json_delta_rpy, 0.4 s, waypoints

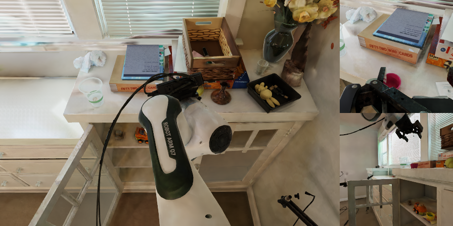R 612 -139 570, 88 15 -45, 17 -99 0, 88. Camera 96 -23 1143, 59 -14 -79, -23 -97 0

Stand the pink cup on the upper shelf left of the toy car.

{"arm": {"position": {"x": -7.5, "y": 26.1, "z": -76.3}, "rotation": {"roll": -0.8, "pitch": -0.5, "yaw": 1.2}}}
